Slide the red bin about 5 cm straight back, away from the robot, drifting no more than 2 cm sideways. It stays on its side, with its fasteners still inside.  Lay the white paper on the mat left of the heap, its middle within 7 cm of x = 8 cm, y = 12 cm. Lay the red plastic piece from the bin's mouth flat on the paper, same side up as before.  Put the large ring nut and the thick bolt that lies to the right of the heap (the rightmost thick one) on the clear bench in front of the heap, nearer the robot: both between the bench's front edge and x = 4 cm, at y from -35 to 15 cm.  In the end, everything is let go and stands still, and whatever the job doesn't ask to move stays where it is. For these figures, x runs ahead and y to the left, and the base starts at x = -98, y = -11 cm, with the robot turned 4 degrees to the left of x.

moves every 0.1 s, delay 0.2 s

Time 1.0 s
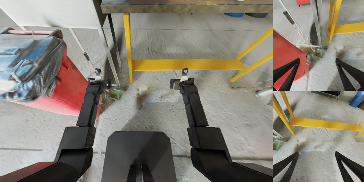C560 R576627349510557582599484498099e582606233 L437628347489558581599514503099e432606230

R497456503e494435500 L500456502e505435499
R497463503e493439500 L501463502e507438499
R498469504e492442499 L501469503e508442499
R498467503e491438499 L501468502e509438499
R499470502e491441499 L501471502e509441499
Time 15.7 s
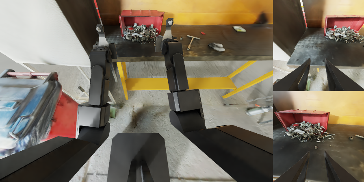C560 R535574381489531594599500512040e562596271 L462575365496534594600501504040e447602257

B519493500
B519493500
B519493500
B519493500
B519493500
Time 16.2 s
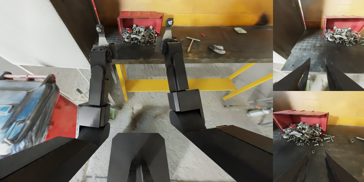C559 R537576387489531595599500511040e564597276 L464576371497534594600501503040e448604263

B519493500
B519493500
B519493500
B519493500
B519493500
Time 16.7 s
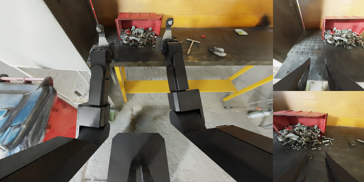C559 R536574385490531595599500511040e563596274 L463575369497534594600501503040e447603261

B520493500
B520492500
B520492500
B519492500
B519493500
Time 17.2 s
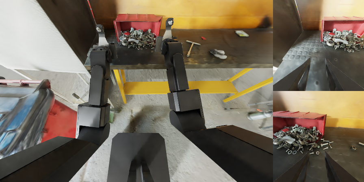C560 R532573381489531595599500511040e559595270 L460574365497534594600501503040e444601257

B519493500
B519493500
B519493500
B519493500
B519493500
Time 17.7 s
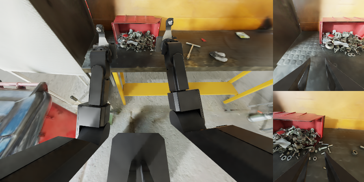C560 R534577381490531595599500511040e561599269 L461578365497534594600501503040e445606257

B519493500
B520493500
B520493500
B520493500
B519493500
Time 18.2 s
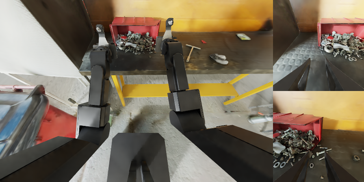C560 R534573383491531595600500510040e560595272 L461574368498534594600501502040e444601261

B519493500
B514494500
B510496500
B505497500
hold
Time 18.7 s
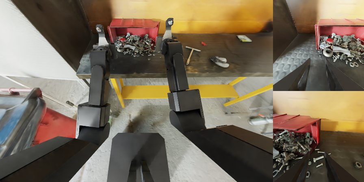C560 R537577384489531594599500512040e564598273 L464577368496534594600501504040e449605260

hold
hold
R499501510503502500500 L499501512502501499500
R498503520506504500500 L498502524504502499500
R495507527504504500500 L496507534504503501500
R492508528504503501500e496486519 L492510537503503501500
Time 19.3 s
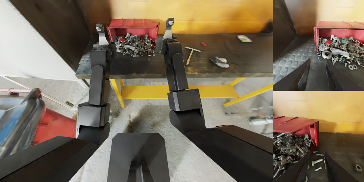C560 R538576387492525596600499508040e564597274 L465576371499529596600499501040e448604262

R494507526504503501500e499486519 L490513535502502501500
R493508516 L492510523
R497508514499501499500 L494510518499499500500
R497504515 L496506518e493491512
R496502515501499500500e505488514 L496506519e493490514
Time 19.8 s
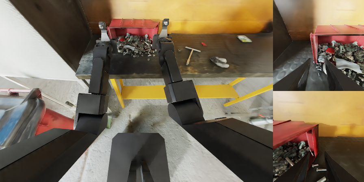C560 R537579398497519598600500503040e562592281 L464578384503522597600500497040e446600269

R495501512e506489512 L497504516500500502500
R497503508500499497500 L499505511
R504503507 L500506509
R502502506 L500503509500501500500
R501500507 L501502510
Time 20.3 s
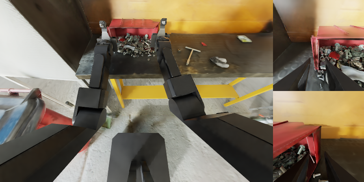C560 R535580403496518598600501504040e563589285 L463579390502522598600499498040e445597273

R501500507501500499500 L499503509500500501500
R500500506e508492507 L499504507
R500501504e509492507 L500504506
R501499503500499497460 L500503504499500500460
R503499502500500499460 L500501503500500500460
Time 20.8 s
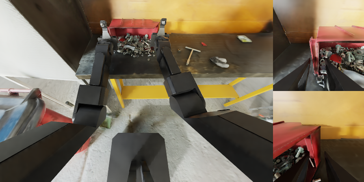C560 R535580406496517598600501504040e564587288 L463580394502521598600499498040e445596275

R501499501500500499477 L500500502500500500476
R500500501500500499486 L500501502
R500500501500500499486 L500501502
R500500500500499499486
R500500500 L500501502
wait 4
L499501501
L499501501
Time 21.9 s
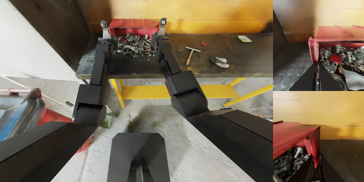C560 R535580406496517598600501504015e565586289 L463580394503520598600500497003e445595276

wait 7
B506499499
B511499499
B515499500
L499501502 B519498500
L500501502 B520498499
R498498500 L499501503 B520498499
R499498500 L499501503 B522497500
R498498500 L499501503e500498502 B524497500
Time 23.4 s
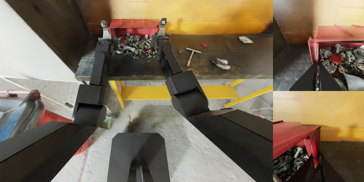C560 R535578402497517599600500503015e564584285 L463578390504521598600500496003e443594272

R498499500 L498502504e500498502 B520497500
R498499500 L498502503 B522497499
L498502504e500498502 B523497499
L498502504e500497502 B524497500
L498502504 B520498500
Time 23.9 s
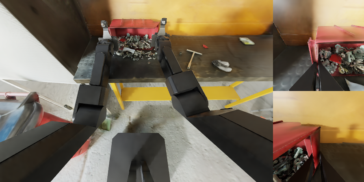C560 R538579408496517599600500504015e568585289 L466578395503521598600500497002e447594276

L497503505e500497503 B517498500
L498503504 B517498500
L498502503 B517498499
L498502503 B516498499
L498502503e499498502 B512498500
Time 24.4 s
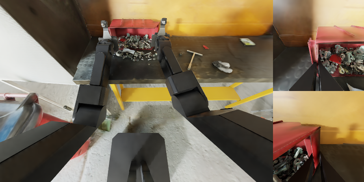C560 R530580405496517599600500504015e560586287 L458579392502520598600500498003e440595274

L498503503 B507498500
L499502502
L498502502
L498502502
R500499500500500500522 L498502502499500500534
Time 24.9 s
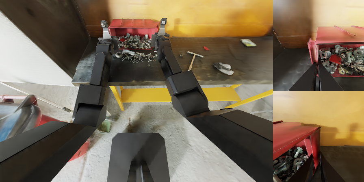C560 R529581404498517599600500502015e556587286 L457580393504520598600500495003e436596276

R500499500500500500522 L498502502499500500534
R501499500500501500518 L498501501500500500524
R501498500 L499499499500500500505
hold
hold
hold
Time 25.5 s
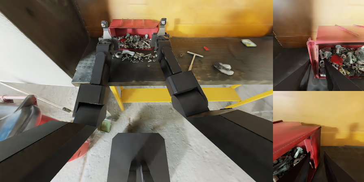C560 R529581404498517599600500502035e556587286 L457581394504521598600500496035e435597275

R501498497 L499497487498501501500
R501498494 L499494474496503501500
R501496491 L502488464496504500500
R502497488 L504489461495505501500
R503497488 L507486461496506500500
R502496492 L503487474
R504494488e512503493 L505490486500507505500
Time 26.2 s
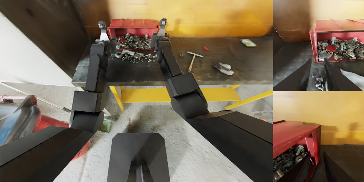C560 R528581401498518598600501502035e557589284 L457580379511535593599499489035e431599270

R505495482e515507489 L508496491496513509500
R506496476 L504495493496515511500
R506496474 L504491496498515510500
R505493475501499499500 L506489498498515510505
R506492476500500499500 L507494498496515511505
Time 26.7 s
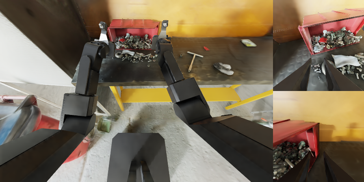C560 R529581393498519598600501501035e560592279 L460579374526543587594510467035e422597269

R508492480497501499500 L506496499496515511500
R506494482495500500500 L505500500495514511500
R506493483495501499500 L505502501495514511500
R508494482495501499500 L507501501495514511500
R506496482495500499500 L506501502494514511500
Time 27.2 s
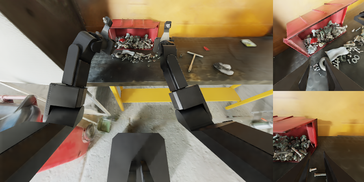C560 R531580385499527596600501500035e562596274 L464577372540553575579522442039e412589275

R507496483494501499500 L507500502494515511500
R507496483494501499496 L505501503495514511505
R506494483495500499500 L505502502495514511505
R508496483495501499500 L506504502494514511505
R508496483494501499500 L506502503494513511500
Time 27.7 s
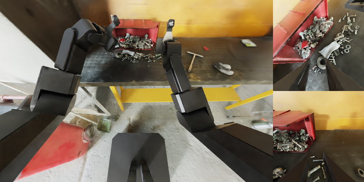C560 R533579376501541591600502498031e563596273 L469578370548569555550530419043e408576286

R506496483494501499500 L506501502494513511500
R508495484495501499500 L506501502494514510500
R507497484495500499500 L507502502494514510500e502464522
R507497486496501499500 L507503503495512510500e502464521
R506497490498501499500 L503503502497508508500
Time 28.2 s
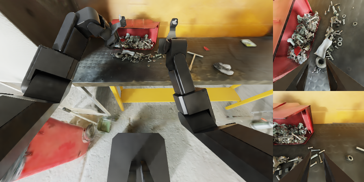C560 R535579370502552585600502496031e565597272 L473578369547581536523528407045e408564295

R504497492498500499495 L501503502496508507500
R505499491497500499495 L505504500495511509500
R506497493 L507500503496508507500e509469516
R506496494500501499500 L513498501496509506505e511466516
R505498494499501499500 L507501499496512510505
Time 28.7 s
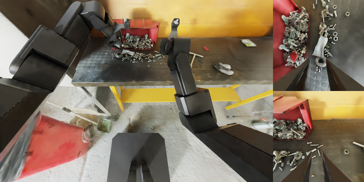C560 R536579366503557582600502495026e566597272 L476578369541589521500524403045e411550303

R504498495 L505501502497508507500
R504498496 L508501502498503503500
R504499497 L505502500e504491503
R504499497 L504501500e502492502
R504500497 L502498501
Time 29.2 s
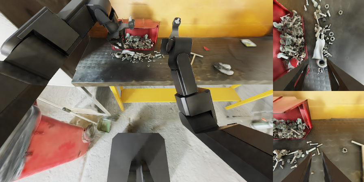C560 R536579365503558581600502495026e566597271 L477579369535593513486519403049e415540308

R504500497 L502498501
R503500498 L502499500
hold
L501498501
hold
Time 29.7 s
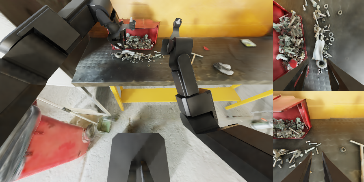C560 R537579364504558581600501494026e567597271 L477579369534593513486519403049e415539308

hold
hold
hold
hold
hold
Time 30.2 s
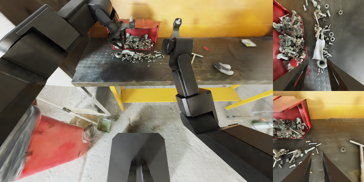C560 R537579364504558581600501494026e567597271 L477579369534593513486519403049e415539308

L504509501
L507519502501500499500
L510522501
L509526498
L506521499
L505514499e502500501
L502510499e499496501
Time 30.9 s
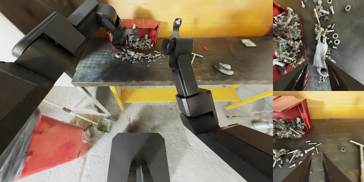C560 R537579364504558581600501494026e567597271 L481587371534593515485521403049e419543308

L495510499
L496501502501499501495
L495500502501499501495
L496500501500500500492
L496499500500500500492
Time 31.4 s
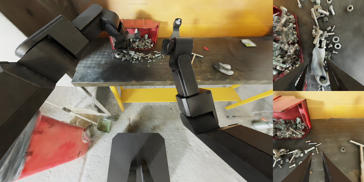C560 R537579364504558581600501494026e567597271 L483590370535593514485520403044e420543309

L495499501500499501492
L497499501500499500492
L498499500500500500495
L498499500500500500495
L495491499500499500506
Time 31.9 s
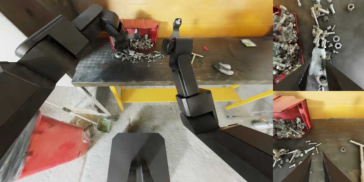C560 R537579364504558581600501494026e567597271 L483590370535593514485520403038e419543309

L492483498
L489476498
L493471497
L496476497502502501500
L498483497e492483500
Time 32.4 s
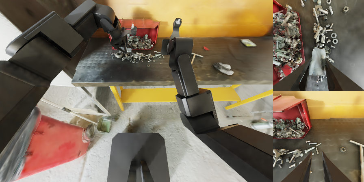C560 R537579364504558581600501494026e567597271 L478583370535593513488519402038e416540308

L500492497e495489500
L500496498
L503498498
L504499497
L504499497
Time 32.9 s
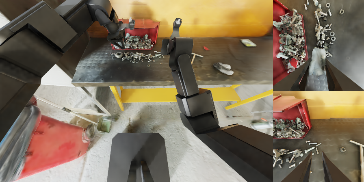C560 R537579364504558581600501494026e567597271 L477579370534593514487519403038e413536308

L504499497
L503499498
L501500499
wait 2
L494500497500492500500
L488500495500484500500
L481505489500484501500
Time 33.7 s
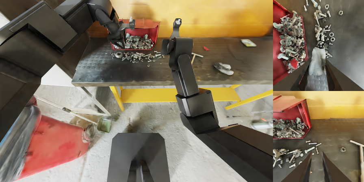C560 R537579364504558581600501494026e567597271 L477577370534592517493520402038e411537307

L483507487499484500500
L486504488500483500500
L487499489501483499500e477499486
L487500489501484499500e478494487
L482502489501484502500
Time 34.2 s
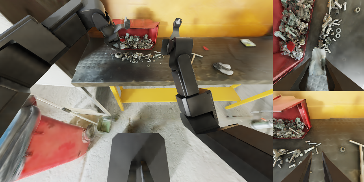C560 R537579364504558581600501494026e567597271 L469579367527592527528519406038e401541300

L485499491501483501500
L487503490500484500500
L486505490500483500500e488496491
L484503492500482500500e488491492
L479503490500484502500
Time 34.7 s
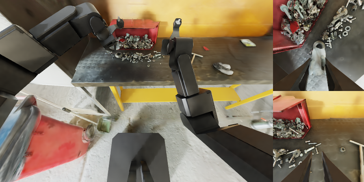C560 R537579364504558581600501494026e567597271 L460580364515593534559519422038e393542295

L478501492501483501500
L475505492500482501500
L473511491499482500500e487494489
L472511492500482500500e487490490
L471509492500484502500
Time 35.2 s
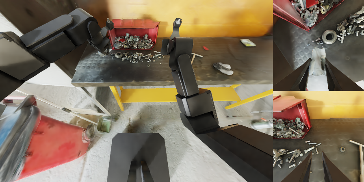C560 R537579364504558581600501494026e567597271 L448583360503593537583519447038e388541291

L484501497501491501500
L490504497500492500500
L488509497500490500500e498492500
L488511496499491500500e498489500
L488506497500494503500
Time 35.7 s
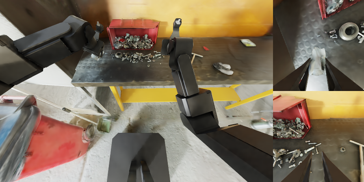C560 R537579364504558581600501494026e567597271 L439586358495593537592519465038e385539288

L494499503502496501500
L497501503501497500500
L497504502501496500500e503491505
L498507502501495501500e504490506
L496504502500496502500
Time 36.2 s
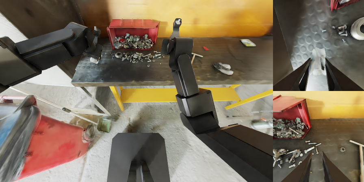C560 R537579364504558581600501494026e567597271 L436591357491593535595518475038e384538288

L499500504
L500498504
L501498504
L501498504
L501498504
L501498504
L501498503
L500498503
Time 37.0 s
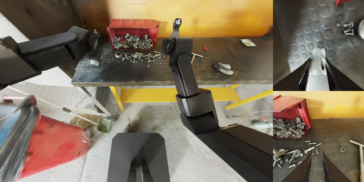C560 R537579364504558581600501494026e567597271 L435593357489593535596520478038e385536289

L499498502
L499498502
L500498501
hold
hold
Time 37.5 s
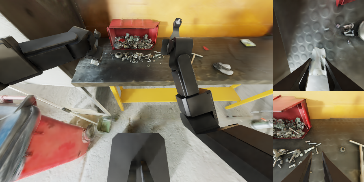C560 R537579364504558581600501494026e567597271 L435593357489593535596520478038e385536290

hold
hold
L500499500500500500518
L500499500500500500518
L500499500500500500512
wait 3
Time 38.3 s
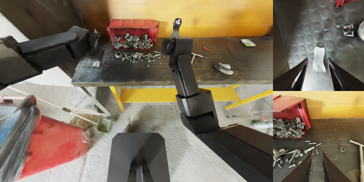C560 R537579364504558581600501494026e567597271 L435593357489593535596520479055e385536290

hold
L501487500
L502475500
L509468505506499499500
L516469508511498497500
L525479508513499495500e507492508
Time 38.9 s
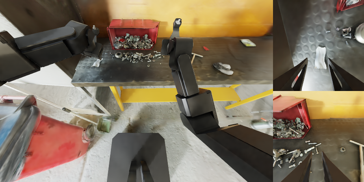C560 R537579364504558581600501494026e567597271 L435585359487592537596521483055e386534291

L529485510516499495500e510498510
L528490508516498496500
L529495507515498495500
L530501506514498494500
L529500507514498494500
